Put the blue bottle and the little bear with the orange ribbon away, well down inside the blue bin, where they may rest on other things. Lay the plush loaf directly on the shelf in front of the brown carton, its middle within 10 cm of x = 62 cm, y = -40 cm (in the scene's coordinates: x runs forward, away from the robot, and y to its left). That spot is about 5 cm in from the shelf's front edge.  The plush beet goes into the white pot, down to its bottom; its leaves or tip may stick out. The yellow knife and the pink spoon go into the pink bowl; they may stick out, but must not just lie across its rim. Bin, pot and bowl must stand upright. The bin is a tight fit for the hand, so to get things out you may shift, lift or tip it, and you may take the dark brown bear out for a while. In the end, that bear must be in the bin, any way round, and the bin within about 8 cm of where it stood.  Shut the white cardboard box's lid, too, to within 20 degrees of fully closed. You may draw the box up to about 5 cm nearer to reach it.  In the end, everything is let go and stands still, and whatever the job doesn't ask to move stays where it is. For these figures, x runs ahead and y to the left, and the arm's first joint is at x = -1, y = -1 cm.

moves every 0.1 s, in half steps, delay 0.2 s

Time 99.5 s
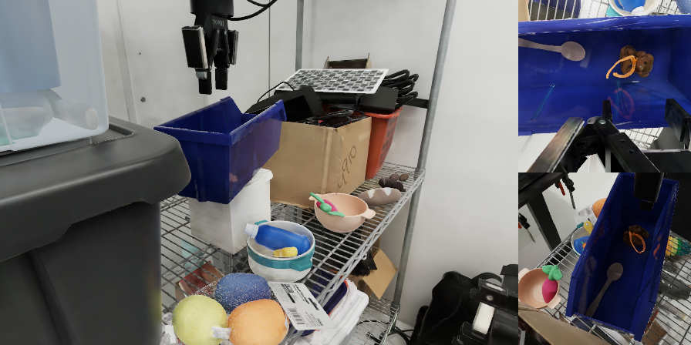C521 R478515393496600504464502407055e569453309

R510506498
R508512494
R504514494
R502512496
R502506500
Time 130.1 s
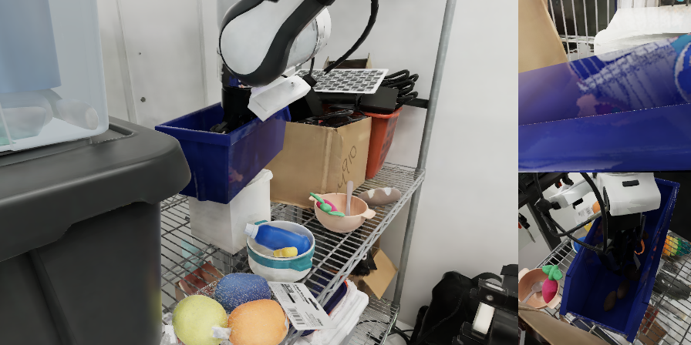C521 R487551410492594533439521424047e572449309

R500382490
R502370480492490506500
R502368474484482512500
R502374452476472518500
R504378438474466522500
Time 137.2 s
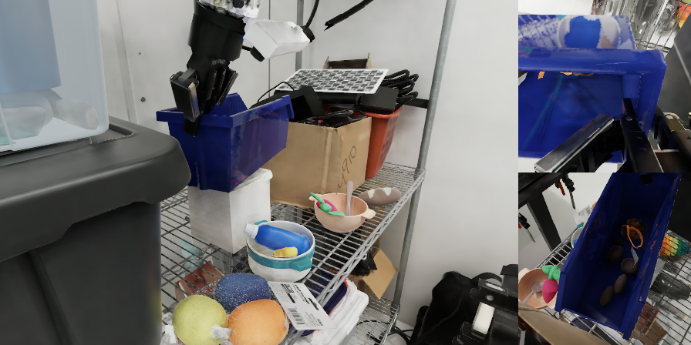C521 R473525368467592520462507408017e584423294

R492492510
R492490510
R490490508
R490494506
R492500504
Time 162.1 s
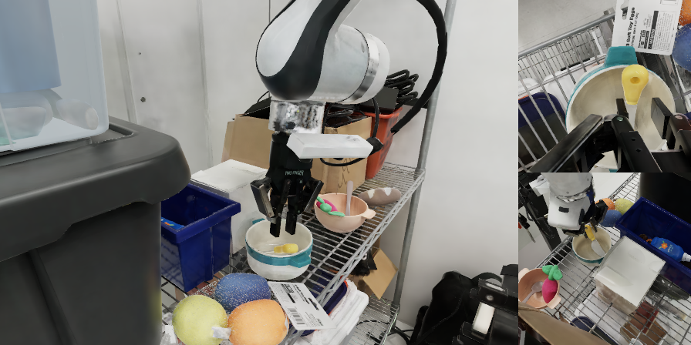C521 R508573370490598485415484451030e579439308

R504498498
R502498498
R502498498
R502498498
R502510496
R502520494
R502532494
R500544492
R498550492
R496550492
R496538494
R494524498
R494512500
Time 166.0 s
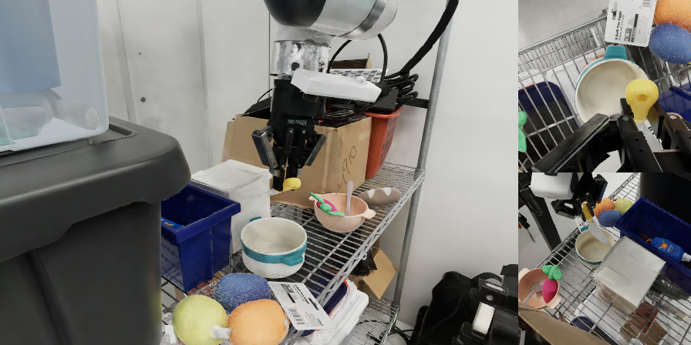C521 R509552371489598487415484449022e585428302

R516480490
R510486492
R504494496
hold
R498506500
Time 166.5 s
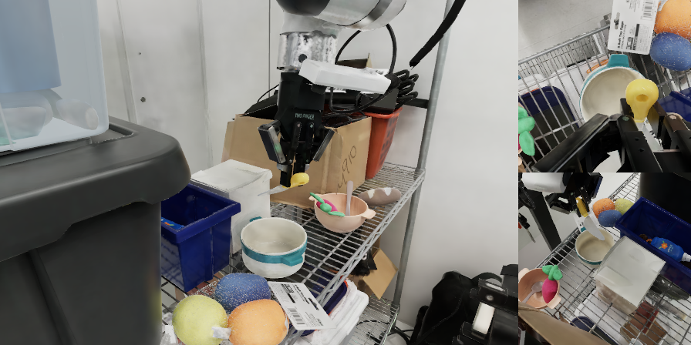C521 R512549369490598486415484450022e586426300

R496506502
R494504502
R494504504
R494504504
R494504504
R494504504
R496504504
R496504506
R496502506
R496502506
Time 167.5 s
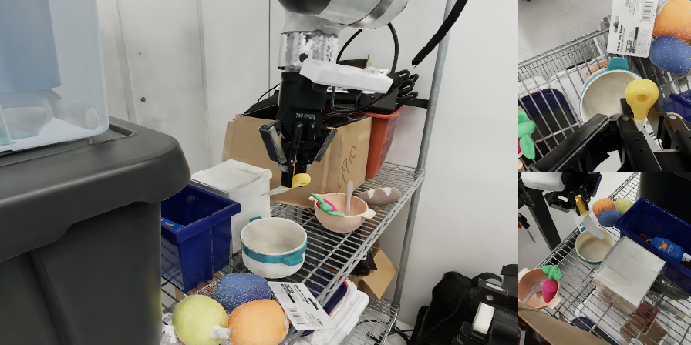C521 R512549368490598485415484450022e586425300

R496500506
R498500504
hold
hold
hold
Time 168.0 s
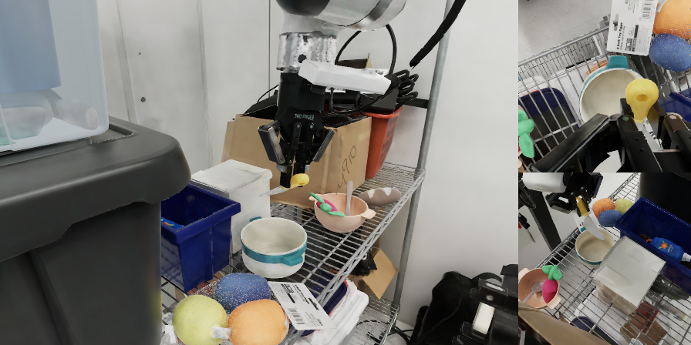C521 R512550369490598485415484450022e586426300

hold
R526502522502510500490
R552504542504520502490
R592508575506536502490
R623512597508546504490
R641512603508552506490
R645510603508556506490
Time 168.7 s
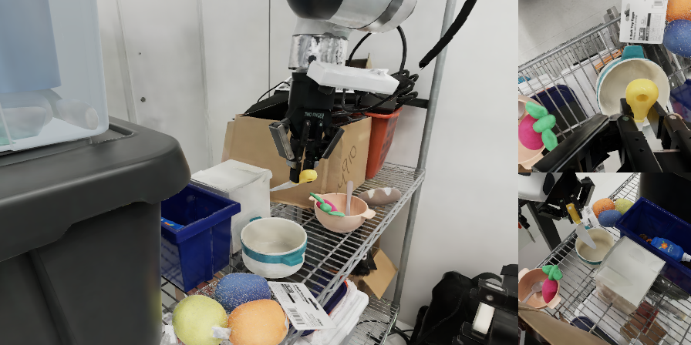C521 R518550377489599489410485460022e589426302

R635514593508554506490
R623520587508552506490
R582546559506536506490
R546572536504522504490
R516590516502512504490
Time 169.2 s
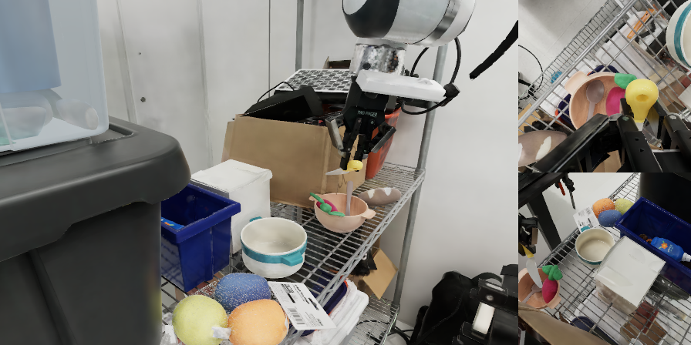C521 R545554398484599499402484490022e596427307

R500598510502506502490
R494588508
R494574512
R494560512
R494550512
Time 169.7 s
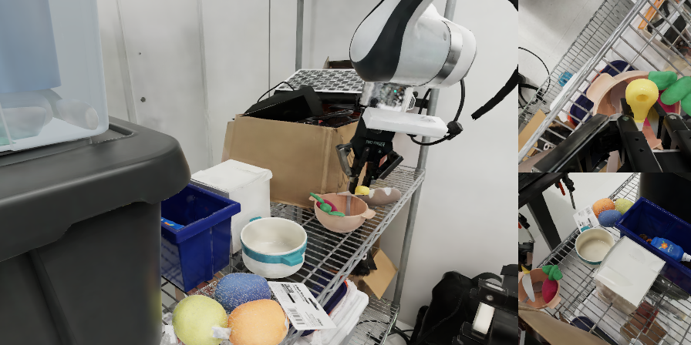C521 R550570401484599500401484497022e595434313

R494530510
R496516508
R498504508502498504516
R498498506502498504516
R498496506502498504516
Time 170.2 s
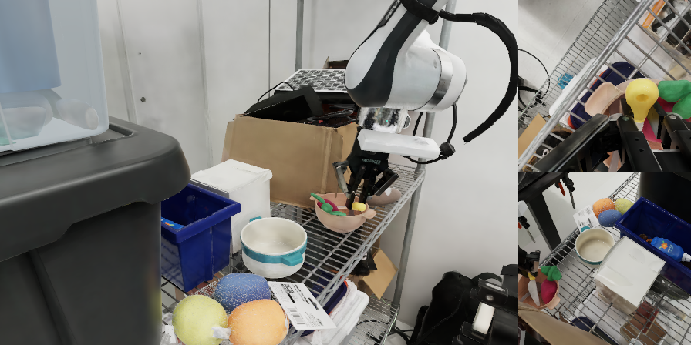C521 R550578402484599500401484498022e593439317

R500496504502498504508
hold
hold
hold
hold
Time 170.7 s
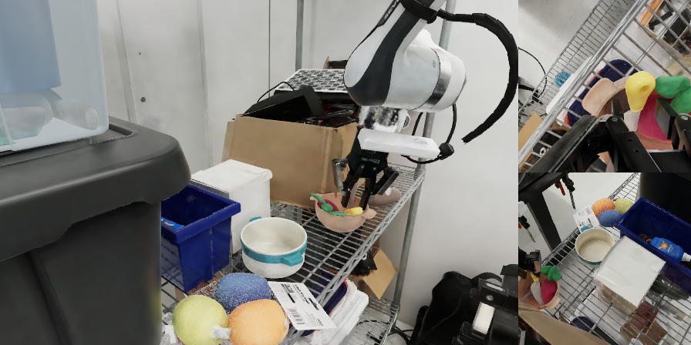C521 R549577403483598501402483497037e593440317

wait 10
R500470498
R500440498
R488418502500486496500
R480404502500472490500
R470414504502454484505
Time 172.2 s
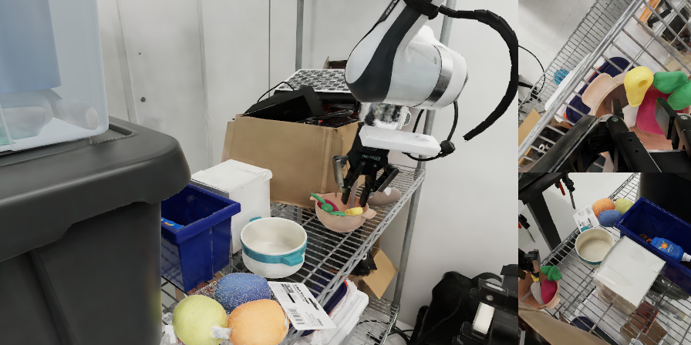C521 R549574404482598502402482496037e594438316

R464428512502444480505
R460446518504438478506
R462456524504434476500
R464462530504434474505
R462464534504434474500
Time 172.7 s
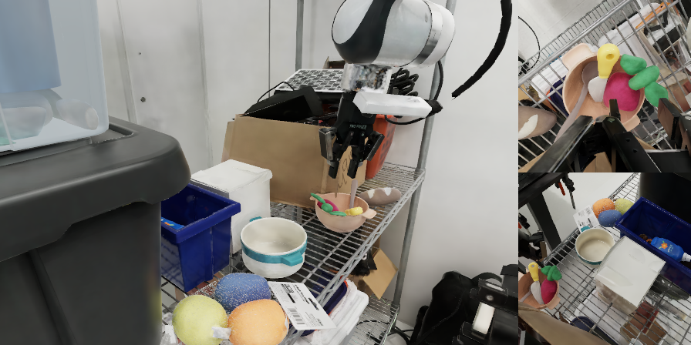C521 R541560405487599502406489467044e593434312

R462468538506436474506
R460472540506436474500
R468478536504448478500
R474484532502458480500
R488494526502474486500
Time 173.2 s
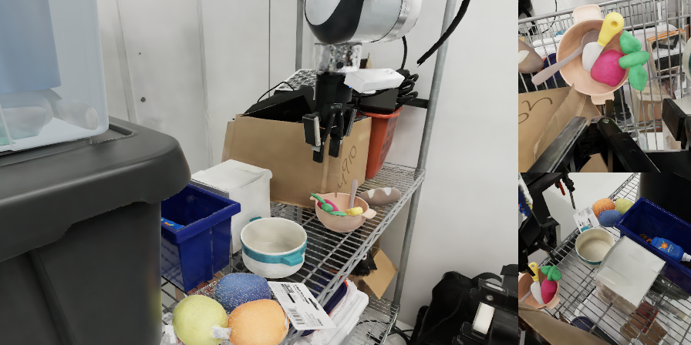C521 R533551408498600504427501432050e589436311

R498500522500486488500
R506504518500492490500
R508504514500496490500
R508504514500498492500
R508502512500498492500
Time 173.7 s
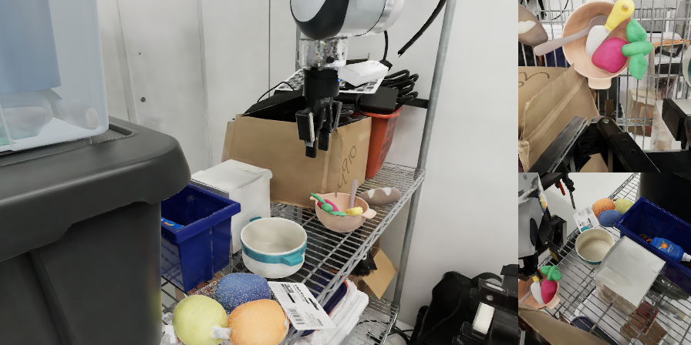C521 R529549410501600505438505422050e586438312

R506502512500500494500
R502502508
R502502506
hold
hold
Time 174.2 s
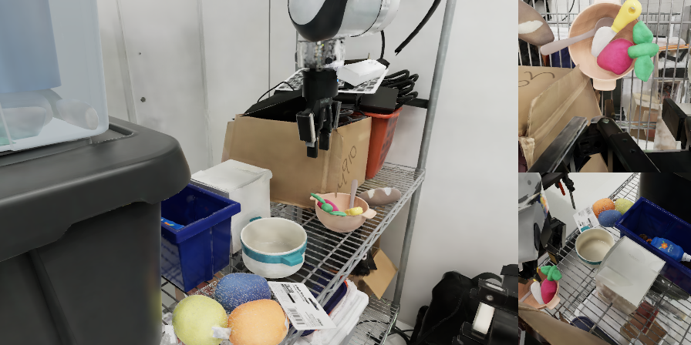C521 R530550411505600505439507421050e586440313

hold
hold
hold
R500524488498498502500
R500548480494494504500
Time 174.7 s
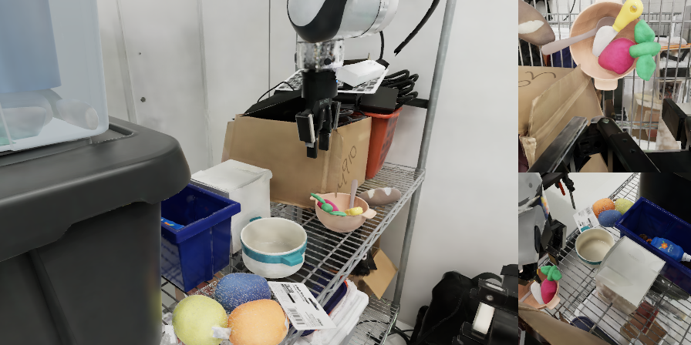C521 R530550412505600505439507421050e586441313

R498582468492490506500
R494608460490488510500
R492608466492488512500
R492596474496490512500
R490574486498492512500
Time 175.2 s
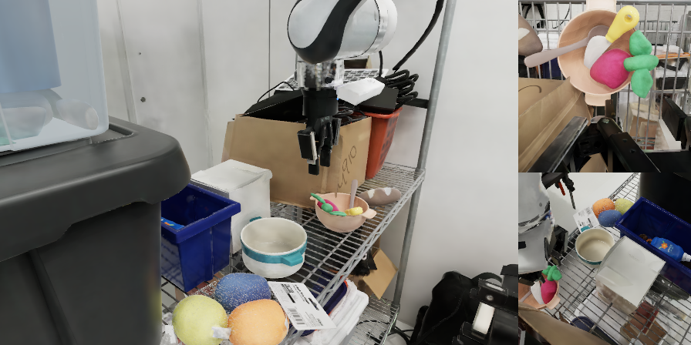C521 R531561408506600501440504420050e585444315

R490556492500494512500
R488544496500496512500
R488540496500496510500
R488528498500496510500
R488518500500496510500
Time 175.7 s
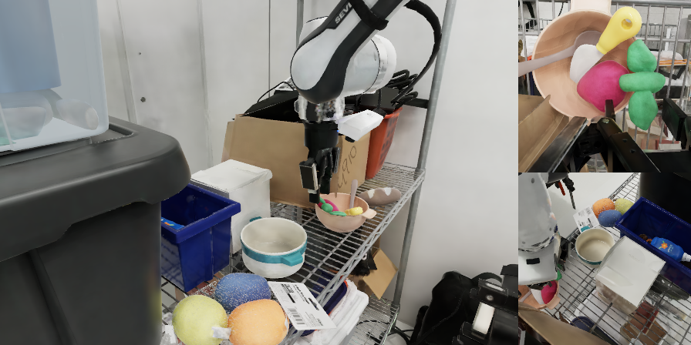C521 R532574405505600500442502418050e584449318

R486508502500496510500
R486502502500496510500
R486500504500496510460
R486500502500496510460
R490502502500498508460
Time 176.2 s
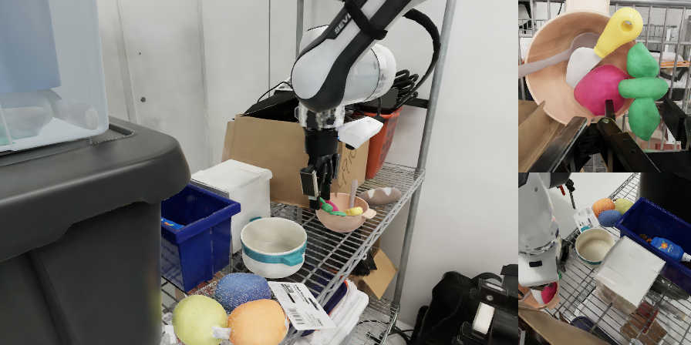C521 R532577405504600499443502418049e584451318

R494502500500500506462
R498504498500500504473
R498504496500500502481
R500504496500500500481
R500504494500500500481
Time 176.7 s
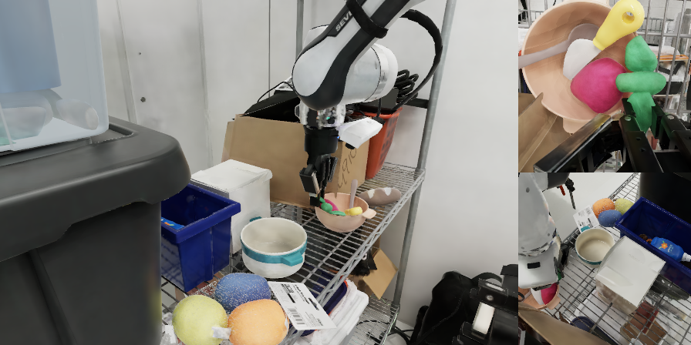C521 R530577406500600499443500418019e585451319

R500502494
R500502494
R502502496
R502500496
R498488492
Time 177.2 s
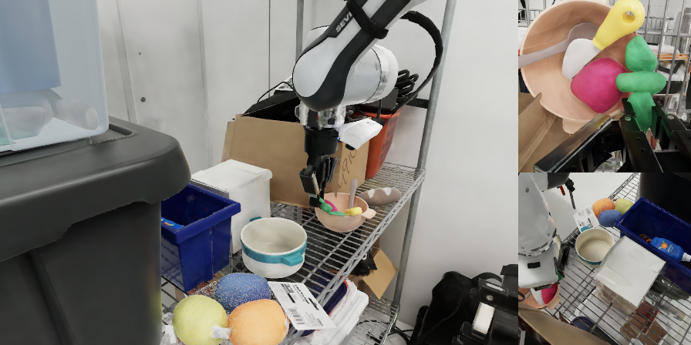C521 R530577406500600500443500418019e585451319

R496474488
R492456482
R492440480
R494418480
R496400480
R498386476
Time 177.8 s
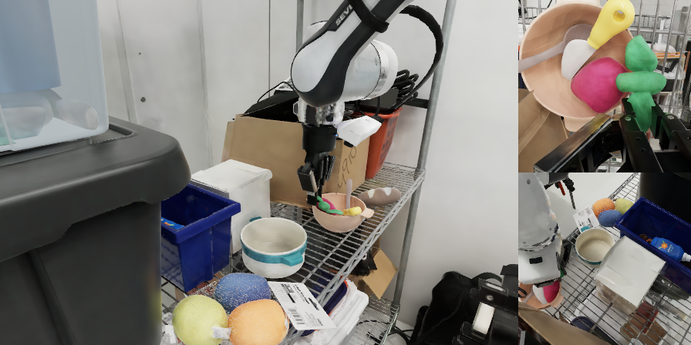C521 R528574404499600500444499417019e585449318

R502376472498502494490
R504384472498504494490
R506394472496504494490
R510426476496504494490
R512454480496506494490
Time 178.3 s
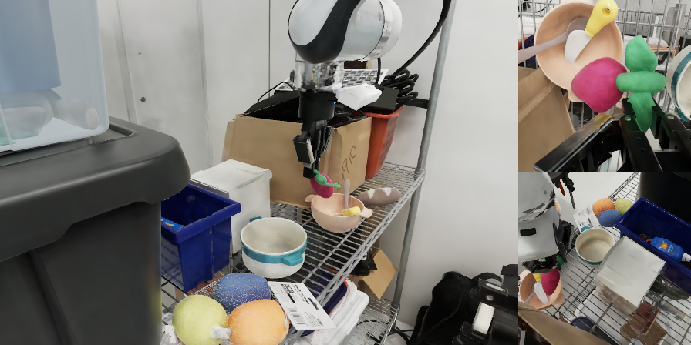C521 R525557403498600501445500416019e587440313

R514476484496506494490
R512484488496506494490
R512484490498506494490
R510482492498506494490
R508482494
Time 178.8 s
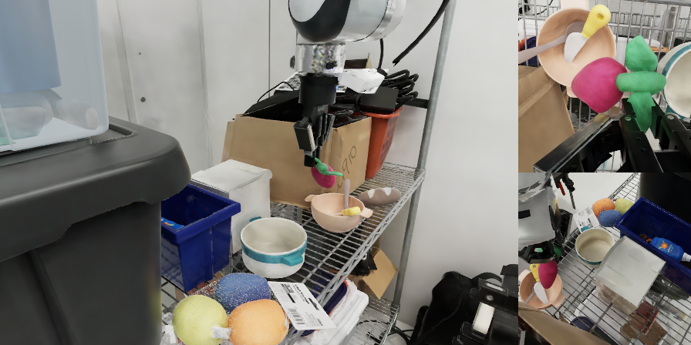C521 R525552401498600500445499416019e588436311

R508484498
R506490500
R506496502
R504502502
R504504502
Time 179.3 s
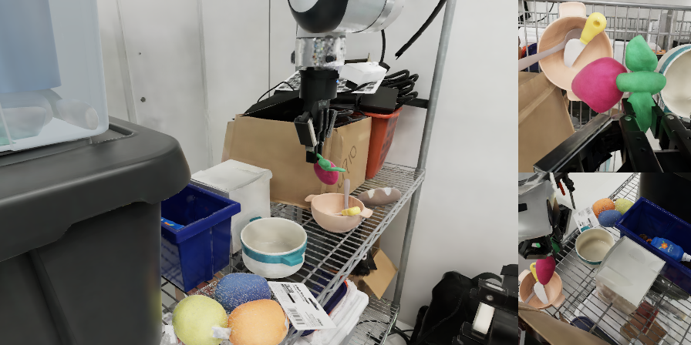C521 R526549400500600499443499418018e588435310

R502504502
R500504502
R500502502
R500502504
R498502504
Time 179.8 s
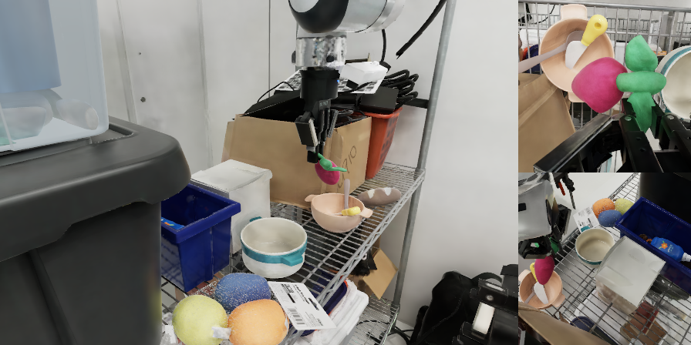C521 R527549400501600499443500418018e588434310

hold
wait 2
R478502482498494502490
R458502462494488502490
R426500428490478502490
R405498401486470502490
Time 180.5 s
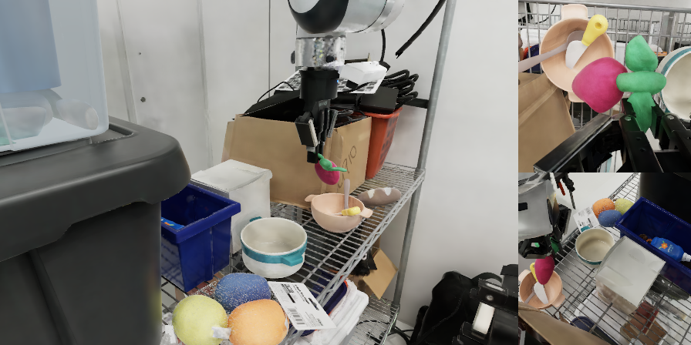C521 R526549399501600499444500417018e587434309

R393496385484466502490
R391494381482464502490
R407514397484466502490
R419532415484470504490
R448568454488480504490
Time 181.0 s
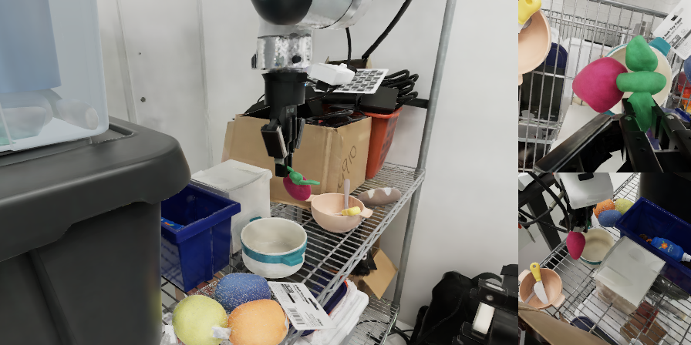C521 R508550379501600491458493410018e582435306

R470598482492488504490
R484610502494492504490
R486610512498494506490
R486590518500496506490
R486568520502496506490
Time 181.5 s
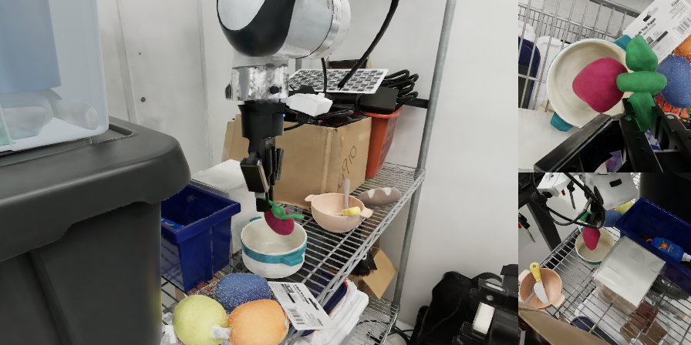C521 R501562369503599485466487407018e577440307

R484538520502496506490
R484516520502496506490
R484504518502496506529
R486500518502496506529
R488502514502496504529
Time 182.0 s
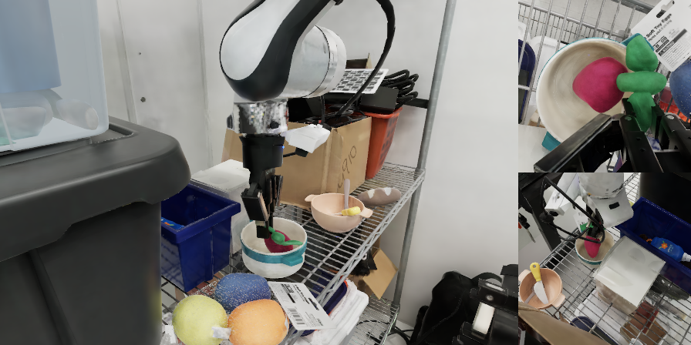C521 R501573369503599485466487407018e575446310

R490504512502496504520
R490506510500496504511
R492506508
R496504506
R498502502
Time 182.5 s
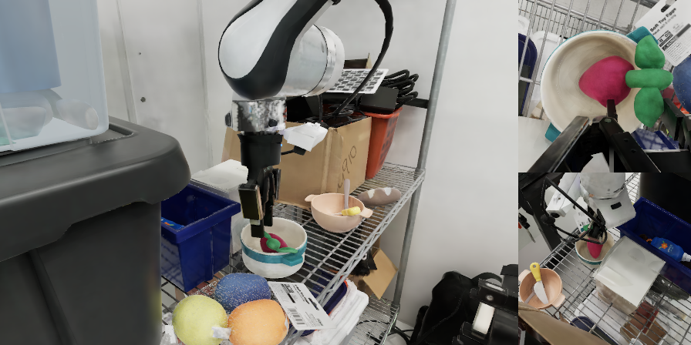C521 R499573370502599486468487406047e575447310

hold
hold
hold
hold
hold
R500498496
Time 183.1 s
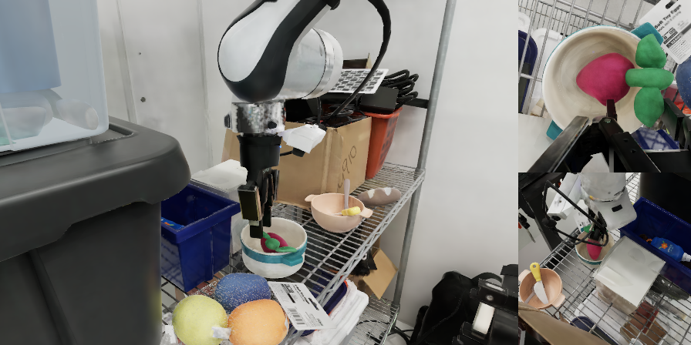C521 R499573371502599486468487406048e575448311

R498498496
R498498496
R498498496
R500498496
hold
hold
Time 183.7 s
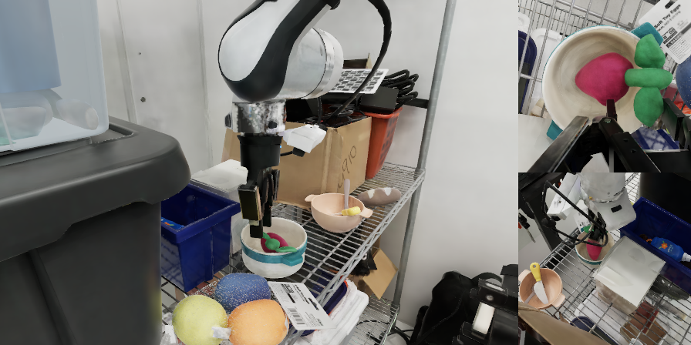C521 R499573371501599486468487406048e575448311

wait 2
R502470498
R502442498
R518432512504514498495
R540428524506526496495
R566454538510544494491
R586482549512556492495
R592504555516564492490
R590516557518568492494
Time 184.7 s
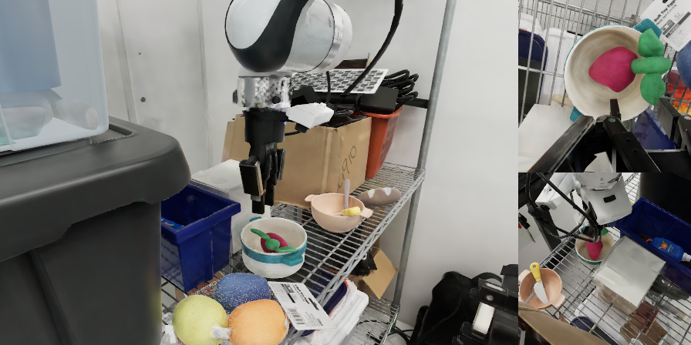C521 R501564377498599489457490410040e578443309

R570546542514556494493
R550572526512542496500
R526584510508526496500
R510590502506516498500
R500578500504508498500
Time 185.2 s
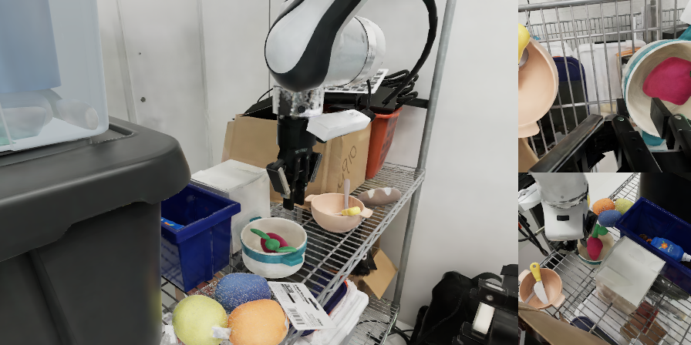C521 R516570387499600497430497429029e580441310

R496566502504506498500
R494540506504506496500
R494520510504504496500
R492508512504504496500
R492502512504504498500
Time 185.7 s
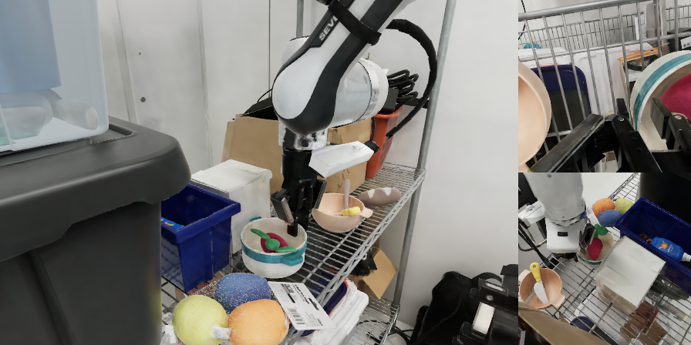C521 R517582385499600497427497431029e578447313

R494504512504504496500
R496506510504504496500
R496506506
R496506504
R498504502
